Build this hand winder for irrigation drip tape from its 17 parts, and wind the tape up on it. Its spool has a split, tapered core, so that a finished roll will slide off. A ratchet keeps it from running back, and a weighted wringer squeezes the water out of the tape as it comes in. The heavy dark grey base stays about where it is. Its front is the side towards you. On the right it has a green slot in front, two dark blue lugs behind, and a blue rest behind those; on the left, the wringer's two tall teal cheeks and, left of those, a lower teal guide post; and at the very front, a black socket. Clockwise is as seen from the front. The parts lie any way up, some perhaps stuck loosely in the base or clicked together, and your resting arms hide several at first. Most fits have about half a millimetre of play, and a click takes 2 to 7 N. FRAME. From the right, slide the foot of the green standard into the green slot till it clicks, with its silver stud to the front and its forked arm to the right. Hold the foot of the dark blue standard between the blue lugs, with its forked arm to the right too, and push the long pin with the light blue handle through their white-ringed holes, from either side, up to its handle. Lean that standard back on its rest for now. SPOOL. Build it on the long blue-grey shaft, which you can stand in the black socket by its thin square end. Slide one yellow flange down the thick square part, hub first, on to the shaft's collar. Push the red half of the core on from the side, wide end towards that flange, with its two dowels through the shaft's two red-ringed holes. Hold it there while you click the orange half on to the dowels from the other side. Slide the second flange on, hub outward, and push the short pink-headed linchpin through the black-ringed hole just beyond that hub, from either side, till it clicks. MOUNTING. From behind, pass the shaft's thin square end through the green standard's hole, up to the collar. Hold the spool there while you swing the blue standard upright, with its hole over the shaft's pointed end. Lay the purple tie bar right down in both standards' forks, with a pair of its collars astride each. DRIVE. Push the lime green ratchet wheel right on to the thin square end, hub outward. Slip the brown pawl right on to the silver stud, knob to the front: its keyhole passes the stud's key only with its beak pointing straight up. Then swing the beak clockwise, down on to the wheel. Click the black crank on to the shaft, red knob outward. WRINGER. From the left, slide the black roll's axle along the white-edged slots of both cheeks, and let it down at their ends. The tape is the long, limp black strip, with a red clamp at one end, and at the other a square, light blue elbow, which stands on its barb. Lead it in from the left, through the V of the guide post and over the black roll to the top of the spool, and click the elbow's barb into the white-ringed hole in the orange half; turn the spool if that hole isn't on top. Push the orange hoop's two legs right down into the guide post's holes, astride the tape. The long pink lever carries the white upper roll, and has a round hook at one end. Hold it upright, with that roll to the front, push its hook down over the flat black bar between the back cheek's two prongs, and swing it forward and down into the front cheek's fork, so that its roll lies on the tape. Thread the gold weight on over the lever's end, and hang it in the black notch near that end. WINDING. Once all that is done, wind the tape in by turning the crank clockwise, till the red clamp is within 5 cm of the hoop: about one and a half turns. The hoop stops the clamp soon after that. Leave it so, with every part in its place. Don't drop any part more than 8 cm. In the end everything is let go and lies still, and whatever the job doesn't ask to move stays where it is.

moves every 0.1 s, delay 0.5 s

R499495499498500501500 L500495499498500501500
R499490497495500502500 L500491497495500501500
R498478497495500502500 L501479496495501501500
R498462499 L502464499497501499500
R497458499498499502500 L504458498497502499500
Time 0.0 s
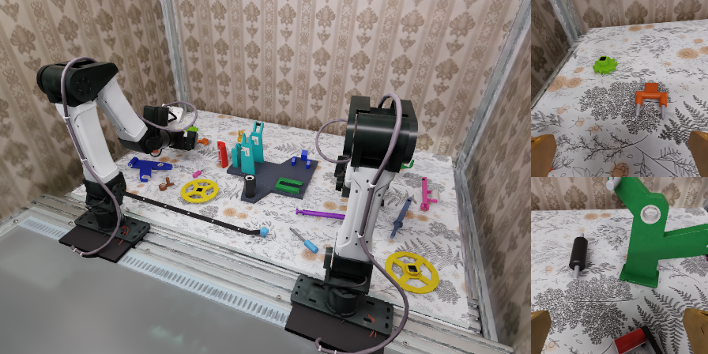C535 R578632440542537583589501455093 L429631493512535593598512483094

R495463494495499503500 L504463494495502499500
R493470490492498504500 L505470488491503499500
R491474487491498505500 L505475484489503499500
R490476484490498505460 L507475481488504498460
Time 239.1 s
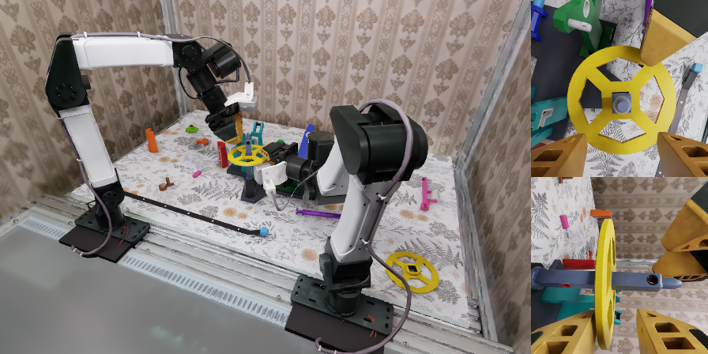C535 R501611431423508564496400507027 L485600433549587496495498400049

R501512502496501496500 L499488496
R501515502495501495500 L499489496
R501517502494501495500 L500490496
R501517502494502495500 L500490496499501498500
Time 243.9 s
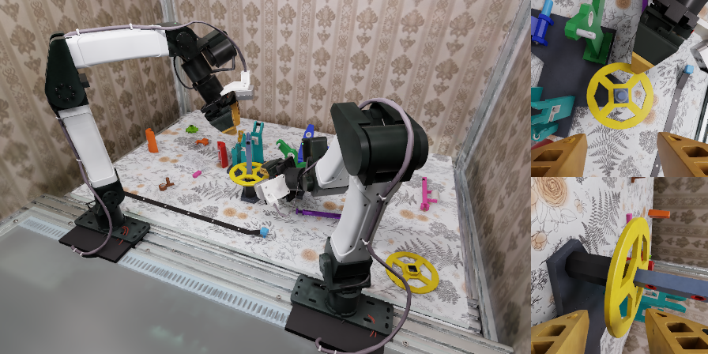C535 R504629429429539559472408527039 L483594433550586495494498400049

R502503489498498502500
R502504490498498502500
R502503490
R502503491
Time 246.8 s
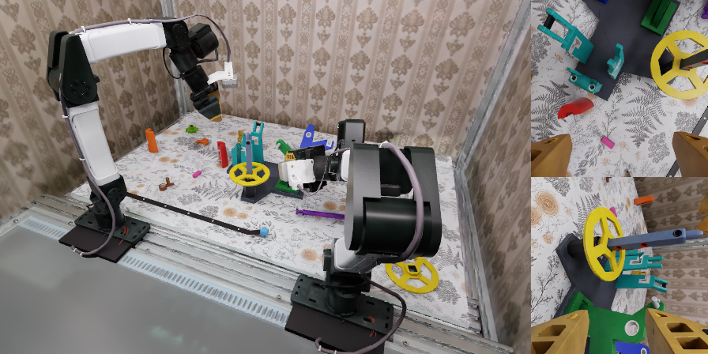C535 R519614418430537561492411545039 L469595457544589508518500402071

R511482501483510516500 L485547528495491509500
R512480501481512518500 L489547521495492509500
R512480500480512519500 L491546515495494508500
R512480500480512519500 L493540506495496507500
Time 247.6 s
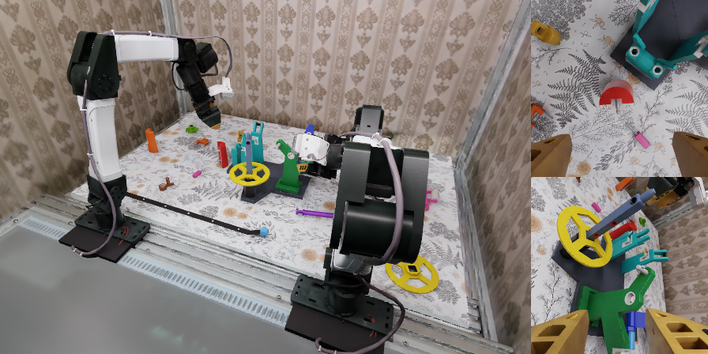C535 R527607419435537566523427564039 L462611477532594514535502406071

R512483499478512520500 L493524495494497506500
R512483500478512520500 L493524495494497506500
R512484499479512521500 L493525495494497506500
R512484499479512520500 L494521495494498505500
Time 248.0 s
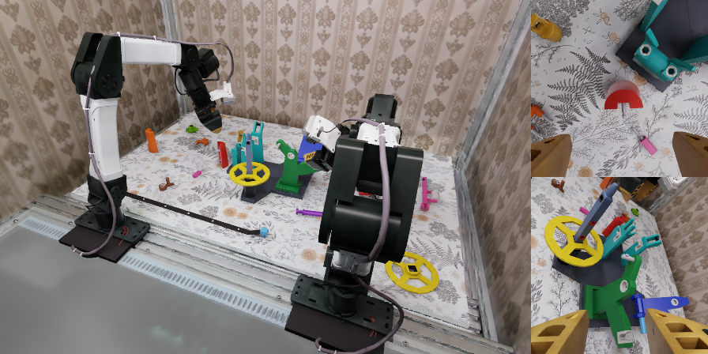C535 R532601418438538569542442570039 L462615479531594514536502407071

R511485499481511519500 L496513496496498503500
R507487500485508515500 L498504498
R506490500487507514500 L499500498
R505491500488506512500
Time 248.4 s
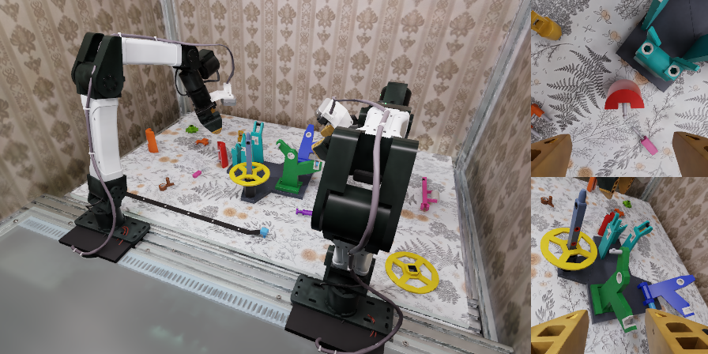C535 R536596418441540570559463571039 L462617479530595513536502407071

R506490502489506511500
R503492502492504509500
R503493502493503508500
R504493502493504508500
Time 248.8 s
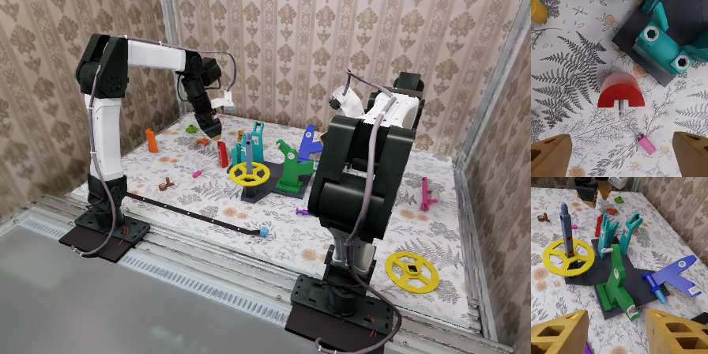C535 R540592417443542571571481568039 L461621478526596510538499408071

R504492503494503507500
R504491503495503506500
R504492503496502505500
R503493503497502504500
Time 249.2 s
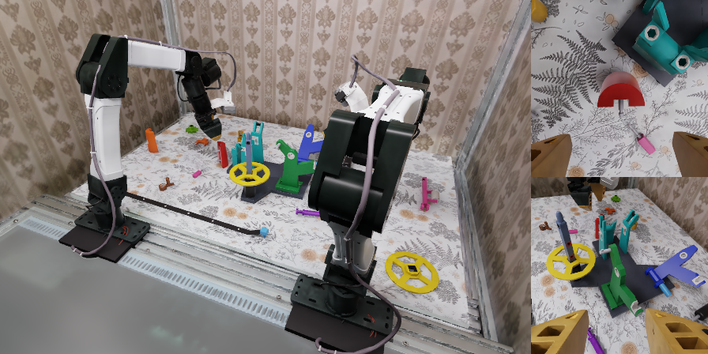C535 R542591417444544571575492565039 L461621478526596510538499408071

R502495503498501504500
R500496503498500503500
R500496503498500503500
R500496503498500503500
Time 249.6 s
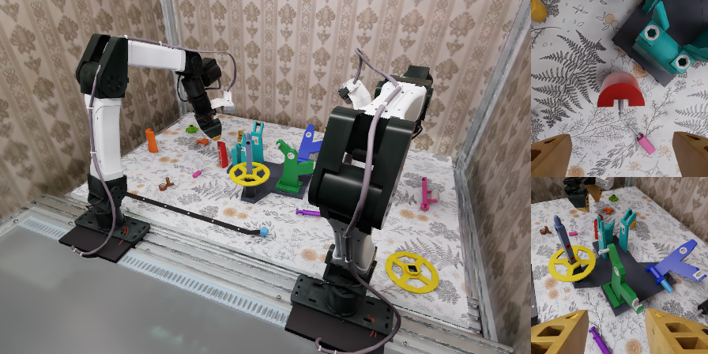C535 R543589417445544571578497563039 L460621478526596510538499408071

R500496503498500503500
R500496502499500503500
R499497501
hold
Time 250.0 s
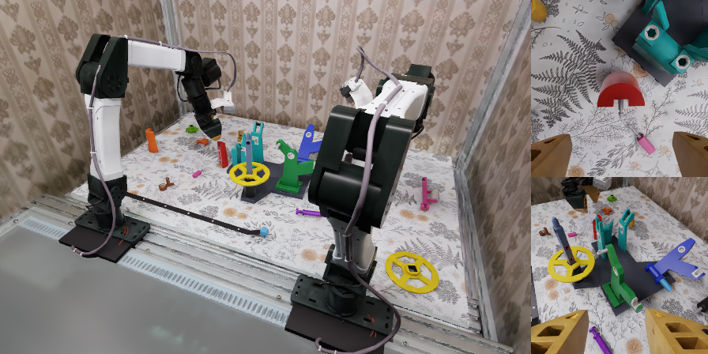C535 R544589417445544571578498562039 L460621478526596510538499408071

hold
hold
hold
hold
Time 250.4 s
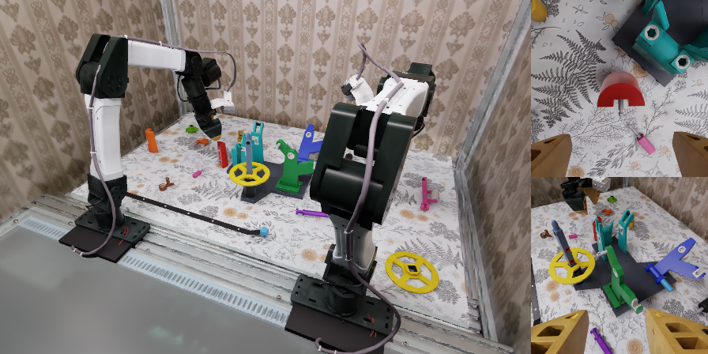C535 R544588418445544571579500562039 L460621478526596510538499408071

L501501501
L502504502
L503506503
L504506504
L505508505
L506511505
L505512505
L505514505
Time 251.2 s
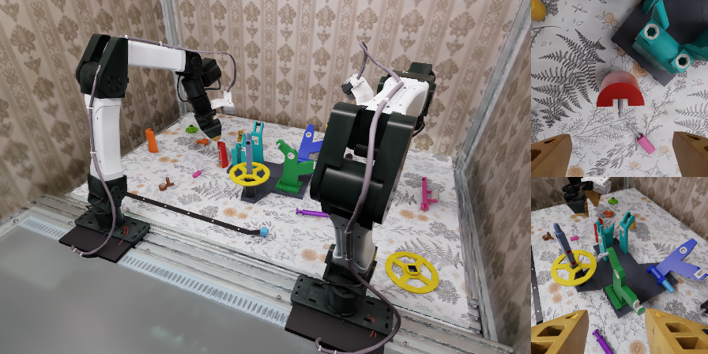C535 R543588418444544570579501562039 L460622477526596509538499408071

L506515506
L506515506
L506516506
L506518506
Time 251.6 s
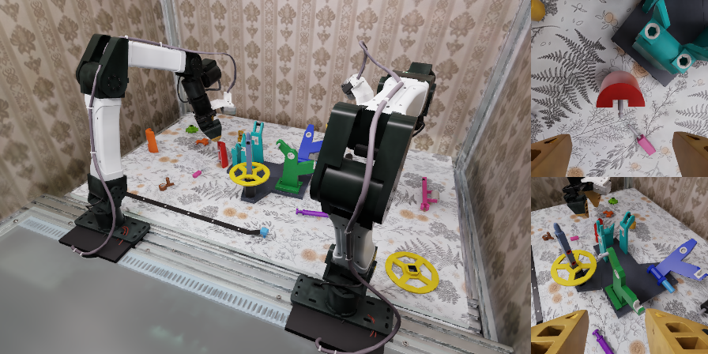C535 R543588418444544570579501562039 L460622477526596510538499408071

L506518506
L506520506
L507521506
L506521505
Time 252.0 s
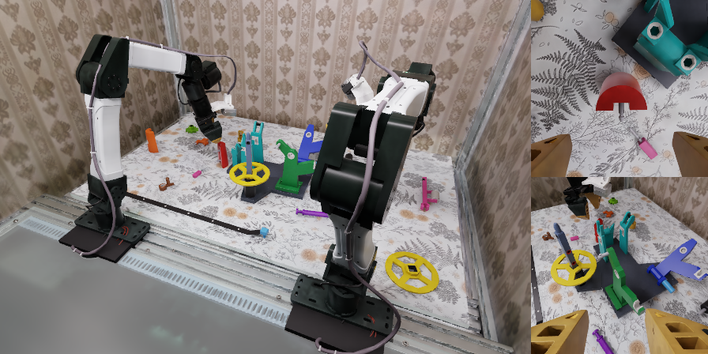C535 R543588418444544570579501562039 L461624478526596510538499408071

L507521505
L507521504
L507520504
L506520502
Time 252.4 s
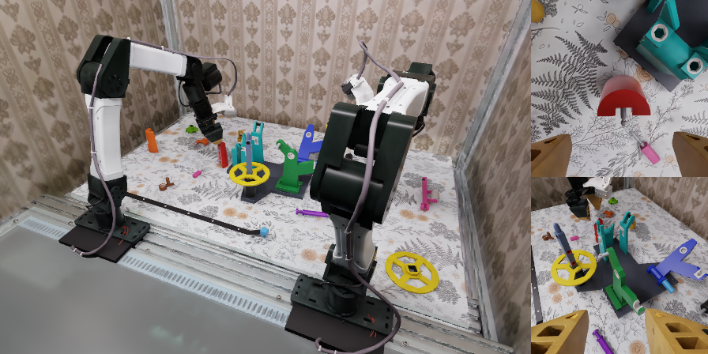C535 R543588418444544570579501562039 L461625478527596511538500408071

L506521501498500501500
L506519501
L507517501
L507515501
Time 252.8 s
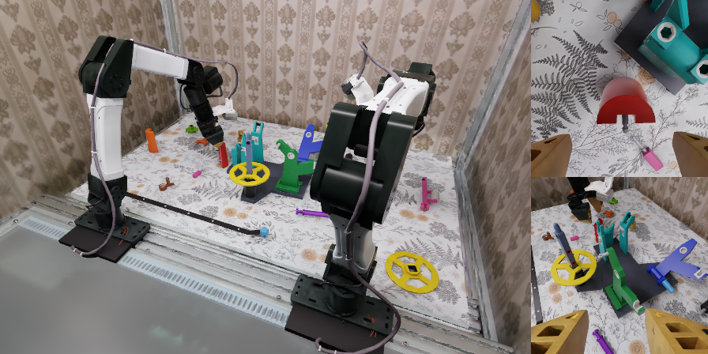C535 R543588418444544570579501562039 L461628479527596511539500408071

L506514501
L506513501
L506513501
L505511501
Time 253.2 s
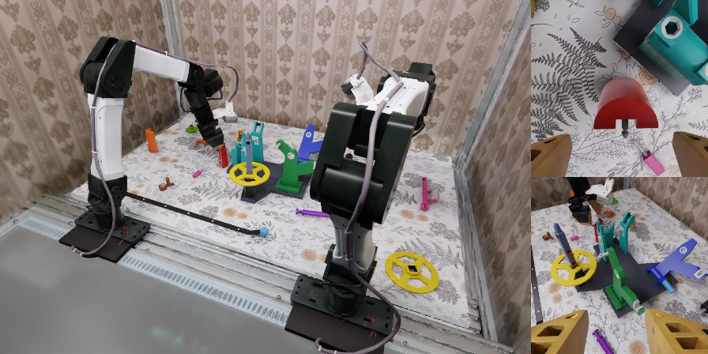C535 R543588418444544570579501562039 L461630479527596511539499408071

L503506501
L501501502
hold
hold
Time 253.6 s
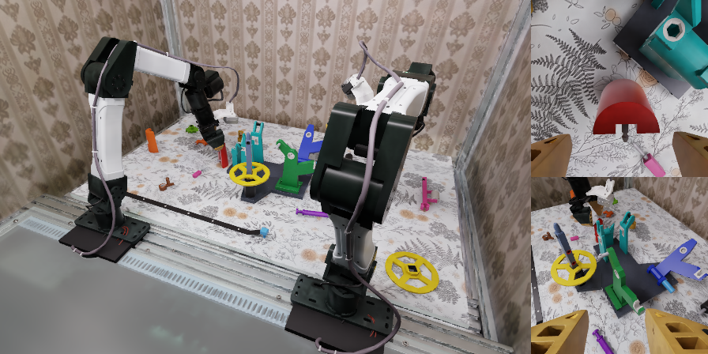C535 R543588418444544570579501562039 L462632479526596510539499408071

hold
L500499500500500500460
L500499500500500500460
L500499500500500500460
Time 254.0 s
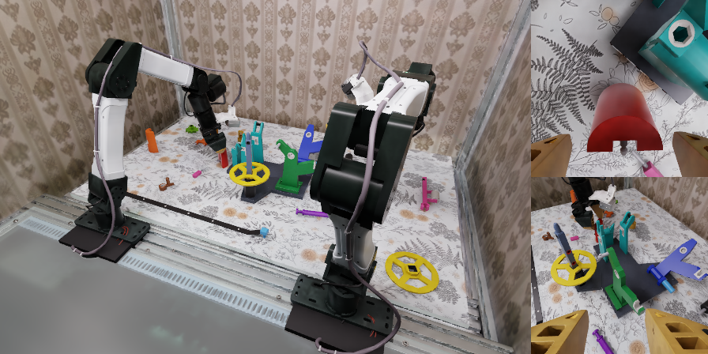C535 R543588418444544570579501562039 L463634479526596509539498408071

L500499500500500500460
L500499500500500500460
L500499500500500500460
hold
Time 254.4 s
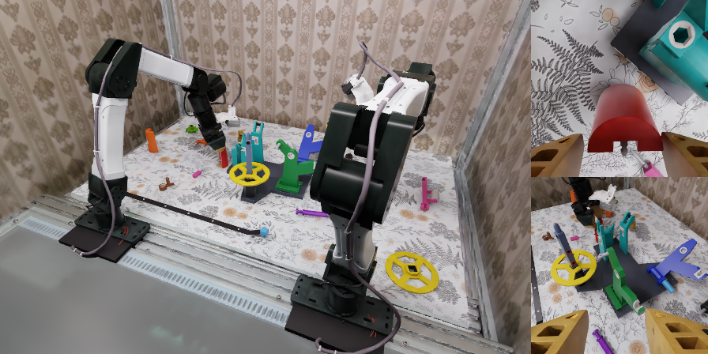C535 R543588418444544570579501562039 L463634479526596509539498408050

hold
hold
hold
L496489495498500502490
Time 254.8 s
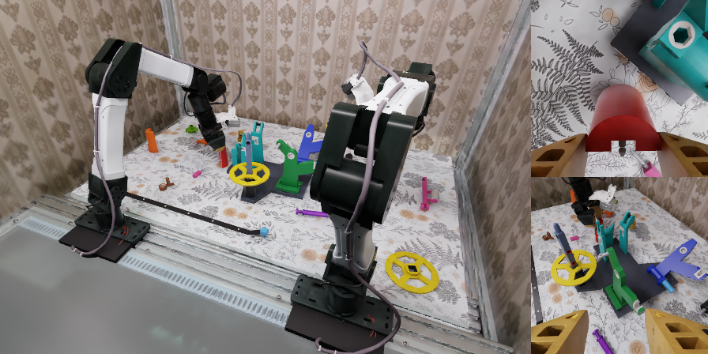C535 R543588418444544570579501562039 L463634479526596509539498408047

L493478491496499503490
L494461492496499503490
L495447493496500503490
L497433495499500501490
L496425494501499500490
L504424489504501498490
L512424485507503495490
L522432472509507493490
L528439463510510492490
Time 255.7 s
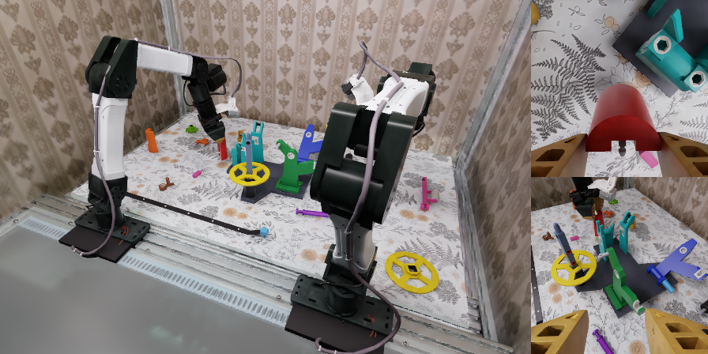C535 R543588418444544570579501562039 L463623480525596508539498408047

L528442456511511491490
L528437455513510488490
L521442458512508488490
L516448462510507489490
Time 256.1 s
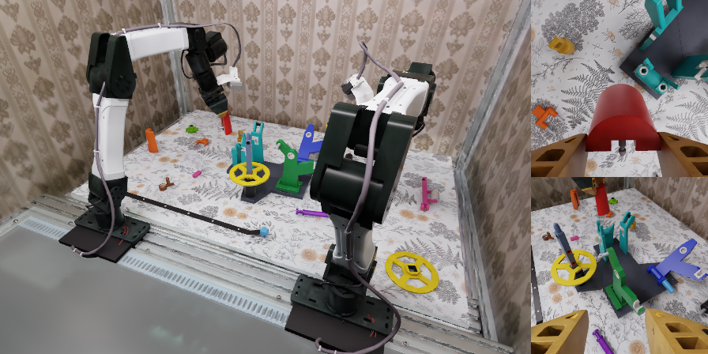C535 R543588418444544570579501562039 L469602481531594515537502407047

L511457469508505491490
L512468469505505494490
L513476465503506496490
L512478464502506496490
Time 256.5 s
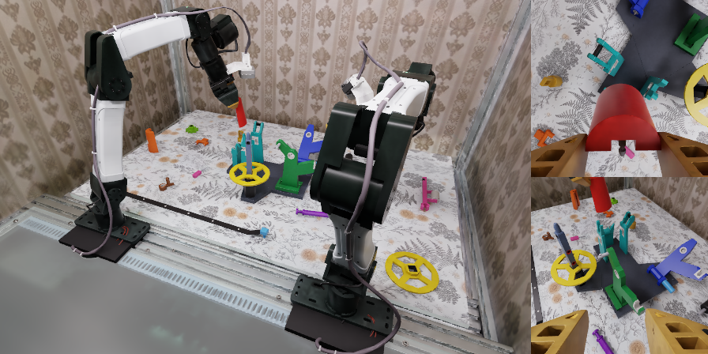C535 R543588418444544570579501562039 L480590467539590516524507403047

L513490467500505500490
L512501472498504503490
L514510475496504506490
L515523476494504509490
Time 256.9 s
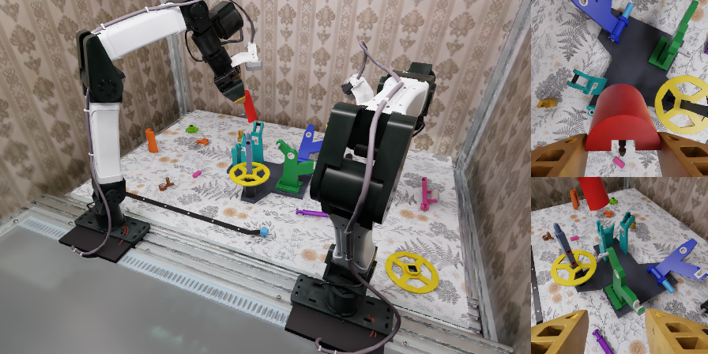C535 R543588418444544570579501562039 L487582456546587516516510402047

L516530476494503511490
L511524480495502510490
L508515484497502506490
L507509490499501504490
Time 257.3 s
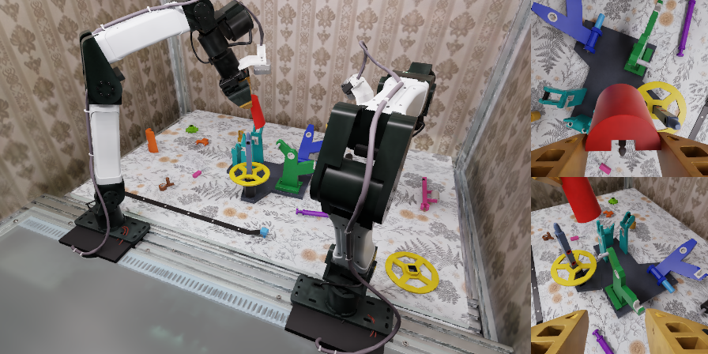C535 R543588418444544570579501562039 L493582445546588510507508401047

L505506493
L505507493500501502490
L504507494
L504509496
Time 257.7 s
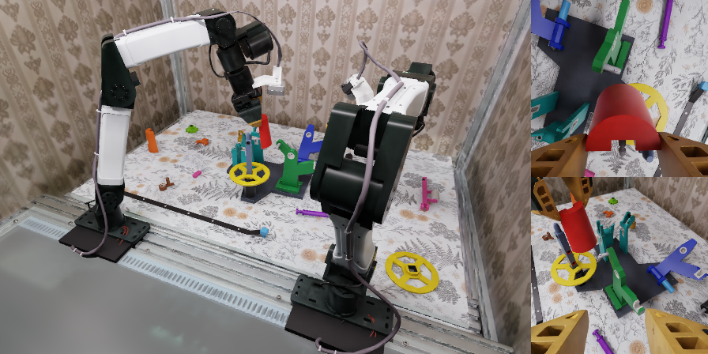C535 R543588418444544570579501562039 L498591437536593501502501400047

L503511497
L503512497501501501490
L505512499
L506510500
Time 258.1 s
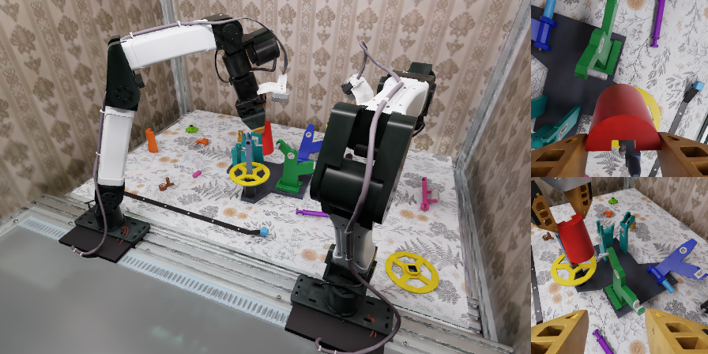C535 R543588418444544570579501562039 L500594434534594499500499400047

L505512501
L505511501
L504510501502500498490
L504506501502500497490
